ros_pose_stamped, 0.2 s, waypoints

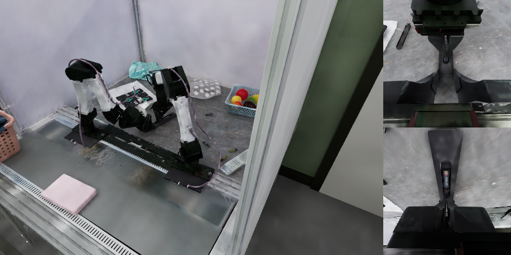R 234 11 31, 4 -1 -100, -36 -93 -1, 0. L 178 31 19, 87 -33 -38, -36 -93 0, 44. Camera -712 -644 902, 70 33 -64, 43 -90 0
right_pose: {position: {x: 0.2338, y: 0.0110, z: 0.0315}, orientation: {x: 0.983, y: -0.181, z: 0.020, w: 0.001}}
right_gripper: {position: 0.0000}
left_pose: {position: {x: 0.1784, y: 0.0311, z: 0.0193}, orientation: {x: 0.815, y: -0.151, z: 0.550, w: 0.100}}
left_gripper: {position: 0.0436}

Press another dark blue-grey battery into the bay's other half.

right_pose: {position: {x: 0.2314, y: 0.0060, z: 0.0147}, orientation: {x: 0.982, y: -0.185, z: 0.013, w: 0.021}}
left_pose: {position: {x: 0.1778, y: 0.0307, z: 0.0192}, orientation: {x: 0.819, y: -0.151, z: 0.545, w: 0.098}}
left_gripper: {position: 0.0000}
